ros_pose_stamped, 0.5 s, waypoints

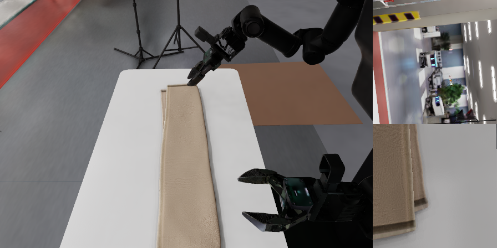R 501 -383 80, 66 -4 -75, -5 -100 1, 46. L 401 250 174, 100 -5 3, -5 -100 -9, 95. Camera 497 613 707, 1 -75 -66, -100 -1 -1
right_pose: {position: {x: 0.5011, y: -0.3830, z: 0.0805}, orientation: {x: 0.934, y: -0.020, z: 0.356, w: 0.011}}
right_gripper: {position: 0.0458}
left_pose: {position: {x: 0.4006, y: 0.2495, z: 0.1739}, orientation: {x: -0.696, y: 0.048, z: -0.717, w: 0.013}}
left_gripper: {position: 0.0948}

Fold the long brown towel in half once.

right_pose: {position: {x: 0.5246, y: -0.4550, z: 0.0336}, orientation: {x: 0.939, y: -0.026, z: 0.343, w: 0.010}}
right_gripper: {position: 0.0457}
